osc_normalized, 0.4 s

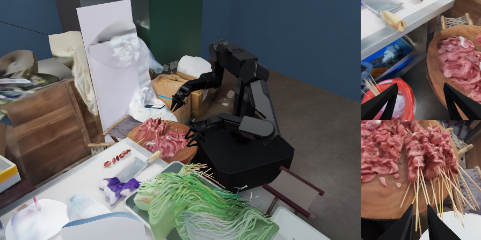R 331 -217 106, 68 32 -66, 60 -76 26, 20. L 402 243 189, 78 -17 -61, -23 -97 -2, 67. Camera 843 1303 1116, -29 -77 -56, -94 35 0

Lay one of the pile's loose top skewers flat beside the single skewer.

[0.000, 0.003, -0.003, 0.000, 0.000, 0.000, 0.60, -0.033, 0.080, -0.005, -0.020, -0.041, 0.045, -0.36]
